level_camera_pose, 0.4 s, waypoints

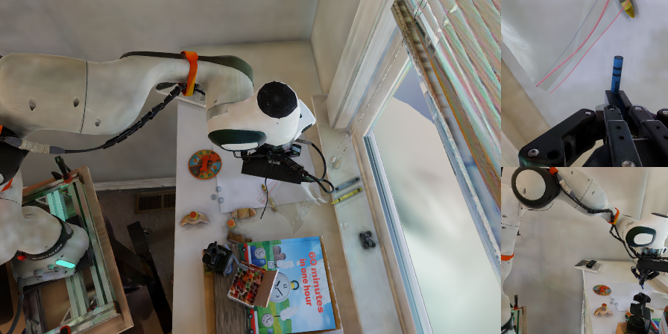R 73 785 438, 7 97 21, -98 2 22, 7. Camera 850, 1 89 46, 100 -1 0
R518696360507597521402502522007

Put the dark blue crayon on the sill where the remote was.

R538684346514598515425500567000
